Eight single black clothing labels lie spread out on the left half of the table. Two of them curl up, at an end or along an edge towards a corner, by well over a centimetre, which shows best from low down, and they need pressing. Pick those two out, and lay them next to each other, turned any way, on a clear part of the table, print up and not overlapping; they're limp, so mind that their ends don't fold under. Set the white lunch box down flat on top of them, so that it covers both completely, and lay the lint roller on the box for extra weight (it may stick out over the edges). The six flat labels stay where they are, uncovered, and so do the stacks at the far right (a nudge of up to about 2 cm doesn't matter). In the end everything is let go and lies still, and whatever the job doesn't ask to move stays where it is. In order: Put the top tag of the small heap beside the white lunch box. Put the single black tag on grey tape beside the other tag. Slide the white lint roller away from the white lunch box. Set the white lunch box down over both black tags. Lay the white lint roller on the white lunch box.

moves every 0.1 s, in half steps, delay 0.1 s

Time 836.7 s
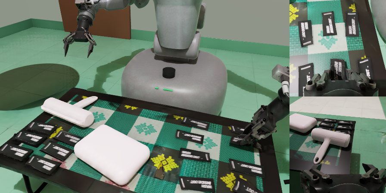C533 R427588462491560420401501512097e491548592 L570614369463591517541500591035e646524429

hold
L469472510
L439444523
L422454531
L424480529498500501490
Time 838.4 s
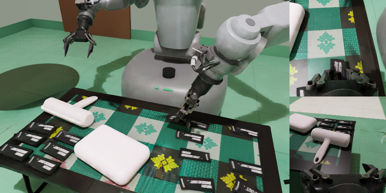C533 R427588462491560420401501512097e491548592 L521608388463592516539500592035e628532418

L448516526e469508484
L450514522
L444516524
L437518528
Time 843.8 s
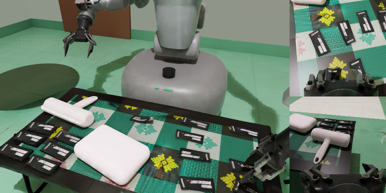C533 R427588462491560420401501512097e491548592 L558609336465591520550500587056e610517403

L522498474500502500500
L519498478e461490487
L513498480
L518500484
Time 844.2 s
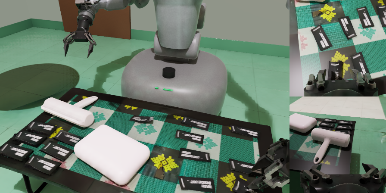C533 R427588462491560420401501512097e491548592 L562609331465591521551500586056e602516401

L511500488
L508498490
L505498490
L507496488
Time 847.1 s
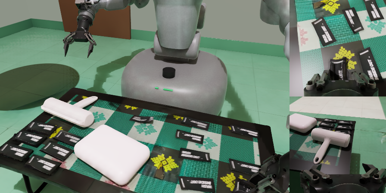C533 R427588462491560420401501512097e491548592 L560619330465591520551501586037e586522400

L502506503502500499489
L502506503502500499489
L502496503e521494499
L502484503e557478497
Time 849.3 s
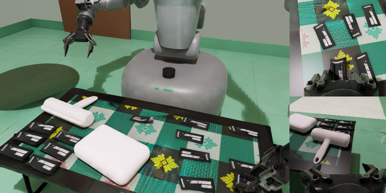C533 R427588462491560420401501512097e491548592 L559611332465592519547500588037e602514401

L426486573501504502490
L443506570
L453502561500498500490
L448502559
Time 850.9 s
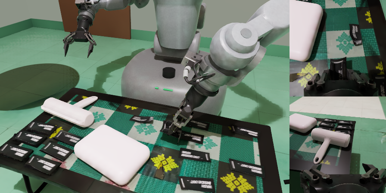C533 R427588462491560420401501512097e491548592 L516608374462592515539501592037e619512405

L447516536
L449518532
L443520529
L437520531
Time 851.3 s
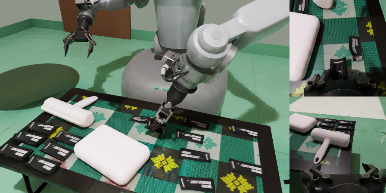C533 R427588462491560420401501512097e491548592 L504610381462592514538501592037e612515403

L443518527
L466514517
L475516513
L474516512
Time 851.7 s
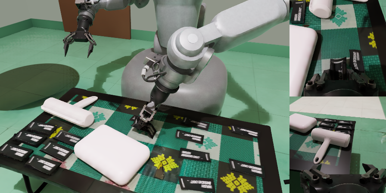C533 R427588462491560420401501512097e491548592 L494613385462592514539501592037e604518402

L472516516
L481512512e480494494
L488512508e481490493
L490512504
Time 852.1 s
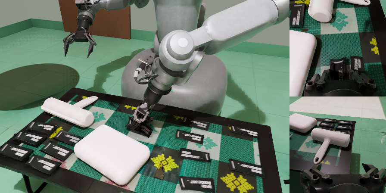C533 R427588462491560420401501512097e491548592 L489615387462591515538501592037e600519401

L492512505
L492512505
L494514509
L494514509e485490495
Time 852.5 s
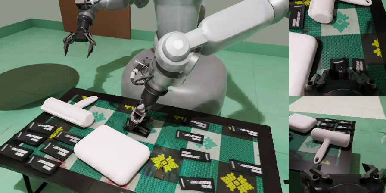C533 R427588462491560420401501512097e491548592 L488616387462591514539502592037e598518401

L494512509e484486494
L498508501501500497514
L500506500502500499512
L503506501500500500508
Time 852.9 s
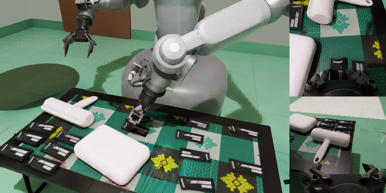C533 R427588462491560420401501512097e491548592 L486618388462591515538501592042e596517400

L502506503
L503506505e496492498
L505506504e496492498
hold
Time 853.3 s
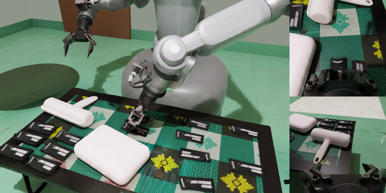C533 R427588462491560420401501512097e491548592 L487618388462591515538501593047e596516400

hold
hold
hold
R508504471503490505460 L500480500
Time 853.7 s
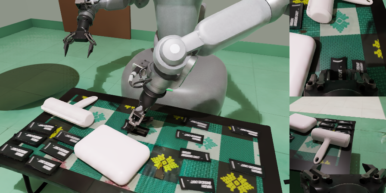C533 R427588462491560420401501512097e488549591 L487618388462591515538501592047e596515399

R516506443508482509460 L501462497
R521506425509476511460e377514486 L500450493
R517502452504484507474e410496496 L500466493
R516506454506484506486 L502472485500502500516e496466493
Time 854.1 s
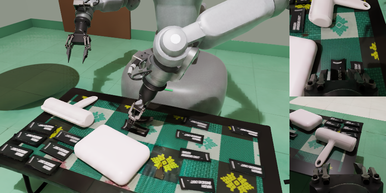C533 R429588451496563422400494500049e471549589 L487611388462591515539501592047e597511399

R517510442508480509494 L509470473500504500516e493458493
R523510428510474512500e299424471 L509464459497506499511
R518512458508482509500e356432478 L507480474
R516512459508480509500 L508484471500502500500
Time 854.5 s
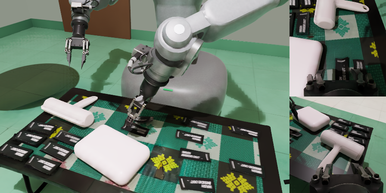C533 R432589440501566424401490490043e447542586 L488606383463591516541501591063e596506398

R518512443510480508500 L509482466502504499500
R517510430510476512500e347426405 L511474450500504500500
R513512461509482511500 L505484466
R513512461508484509500 L509492466498502501500
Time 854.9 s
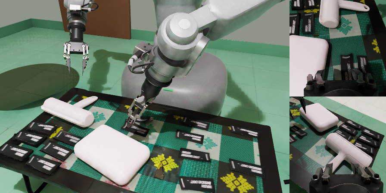C533 R435591428507570429404484475043e420531570 L489602376463591518544500590063e595503397

R518512443508480509500e414448403 L510492463500506500500e486484497
R515512434510476512500e409438383 L514488448e483484496
R506518468511486510500 L509490461
R508524469511486510500 L511496465498502501500
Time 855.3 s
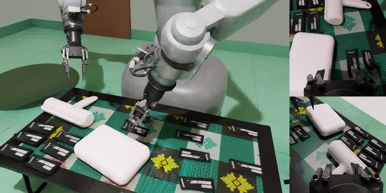C533 R438591417511574433409480463043e407523553 L491601370463591519546500589063e592501397

R519520448511480510500e458468404 L510496460500506500500
R517520437512476511500 L514496448500504500500
R512528464513484509500e471464417 L509498461
R513526456511482510500e475462405 L510498463499502498500
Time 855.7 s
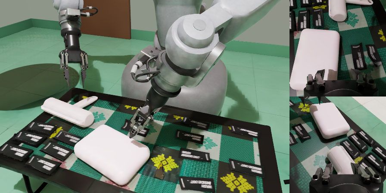C533 R441591407514576437415477453043e401518539 L493600363463591520549500587063e590501397

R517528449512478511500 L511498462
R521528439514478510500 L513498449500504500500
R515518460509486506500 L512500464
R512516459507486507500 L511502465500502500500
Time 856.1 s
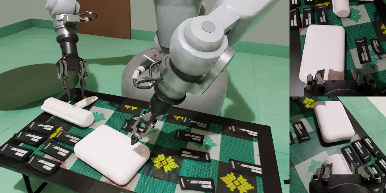C533 R444594396517581444423475441043e398512520 L494599356464591522552500585063e585502397

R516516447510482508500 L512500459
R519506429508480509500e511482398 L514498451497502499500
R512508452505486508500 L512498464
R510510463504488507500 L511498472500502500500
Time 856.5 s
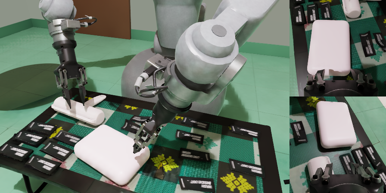C533 R447596385518585451433474430043e399510503 L496598348465591522554501584063e579504397

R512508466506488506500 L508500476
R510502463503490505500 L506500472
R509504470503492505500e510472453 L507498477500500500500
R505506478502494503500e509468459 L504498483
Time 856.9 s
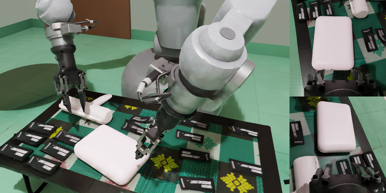C533 R449597380519587455439474425043e401508495 L498599345465591523556500583063e575505397

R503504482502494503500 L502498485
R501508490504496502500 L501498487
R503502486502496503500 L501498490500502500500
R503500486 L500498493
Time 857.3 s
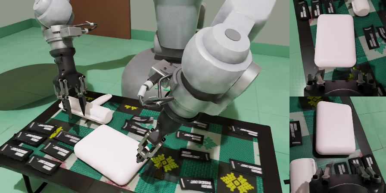C533 R449598376518588457442474423043e403503489 L499598342466591523557500582063e570507398

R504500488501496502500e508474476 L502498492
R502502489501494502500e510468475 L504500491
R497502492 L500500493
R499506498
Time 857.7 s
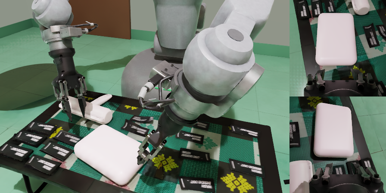C533 R450598374518589458445474421043e404500485 L499599341466591523557500582063e568507399

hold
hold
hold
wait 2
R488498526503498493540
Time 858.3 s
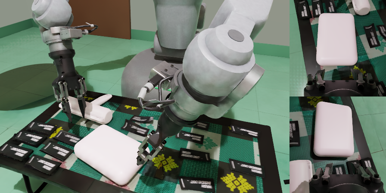C533 R450598374519589458445474421043e404500486 L499598341466591523557500582063e567508399

R475496554506494487540
R460498564506494487539
R458498565504494488520
R462496567506494487509
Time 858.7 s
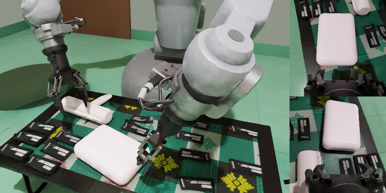C533 R446597385530588463448482417090e401499495 L499598341466591523557500582063e567508399

R461496565506494487500
R460496564506494487500
R458498565506494487500
R461498558504496488500
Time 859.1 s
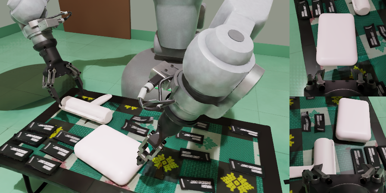C533 R441596397540586468451490413092e398498504 L499598341466591523557500582063e567508399

R473500536503498493500
R479500530503498493500
R483498530503496493500
R476500529502500496500
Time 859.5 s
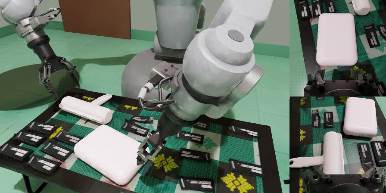C533 R436595404546584471454495412092e397498510 L499598341466591523557500582063e567508399

R483502525502500496500e498510523
R488500522502498496500
R490498514
R489498509501500497500
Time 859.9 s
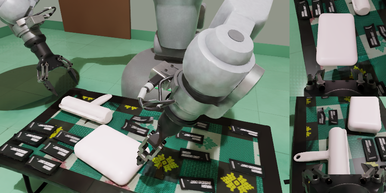C533 R433595410549583473455498411092e397499514 L499598341466591523557500582063e567508399

R493500512
R491500513501500497500
R494500513
R493502512501498497500
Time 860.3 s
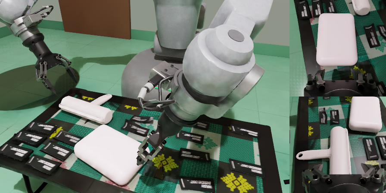C533 R432595411550582474455499411092e397499515 L499598341466591523557500582063e567508399

R497502507
R497504502
hold
hold
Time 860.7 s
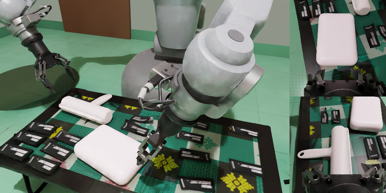C533 R432595412551582474456500410092e397500514 L499598341466591523557500582063e567508399

R516526492
R533548484
R544560484
R532562487
R521568492
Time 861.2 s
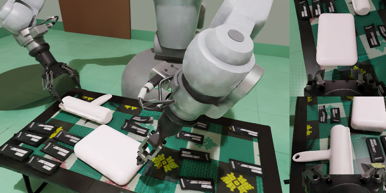C533 R437604409552582474456500410092e397502510 L499598341466591523557500582063e567508399

R508558497
R503542501e505528492
R499518498500502500460e503520501
R500504496500502500460
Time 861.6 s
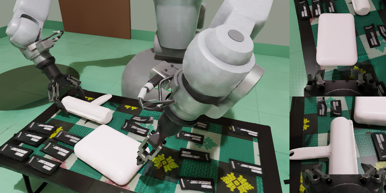C533 R439615409552582475456501410083e398507506 L499598341466591523557500582063e567508399

R498496494498502501460
R499498498500500500460
R499498498500500500460
R498498497500500500460
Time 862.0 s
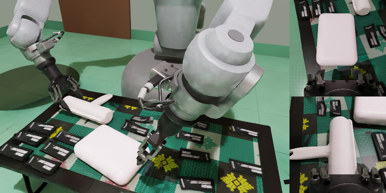C533 R439614409552582475455501410066e398507507 L499598341466591523557500582063e567508399

R494486499
R488474500
R467478507498498501490
R452490514498496501490
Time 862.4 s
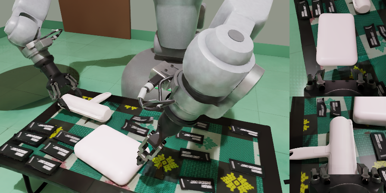C533 R437611409552582475457500410066e398506508 L499598341466591523557500582063e567508399

R455498512
R463500509500498500490
R469500508500496500490
R469502508
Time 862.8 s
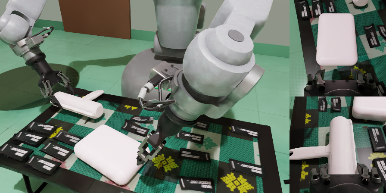C533 R429611412552582476458500409066e398506509 L499598341466591523557500582063e567508399

R477502505500498500490
R483500506
R484502505500498500490
R492506505e501512502
